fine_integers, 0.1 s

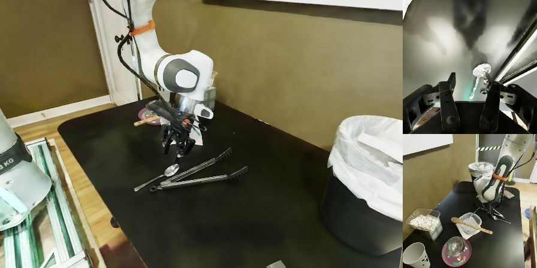R 396 -36 51, -39 -3 -92, 14 -99 -3, 53. Camera 120 -488 500, 56 61 -56, 76 -65 6
39628,-3648,5082,30714,2271,-6185,5291

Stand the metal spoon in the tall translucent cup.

39390,-4280,5576,30466,2196,-6322,5332
